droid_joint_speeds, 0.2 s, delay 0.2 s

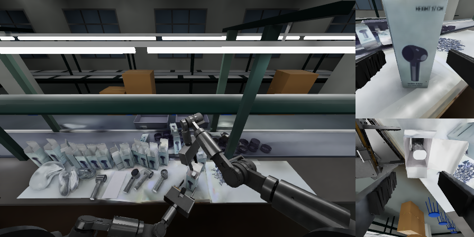R joints 159 -108 -84 -32 -27 118 -32, 535 -100 274, -15 -23 -96, 84 -54 0, 57. L joints 63 92 2 -48 61 54 -116, 485 -72 121, 82 -53 -23, -54 -84 0, 87. Torso joints 166. Base. Camera 53 -1 944, 84 0 -55, 0 -100 0

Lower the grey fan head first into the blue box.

[0.00, 0.00, 0.00, 0.00, 0.00, 0.00, 0.00, 0.41, 0.00, 0.00, 0.00, 0.00, 0.00, 0.00, 0.00, 0.09, 0.000, 0.000, 0.000, 0.00]
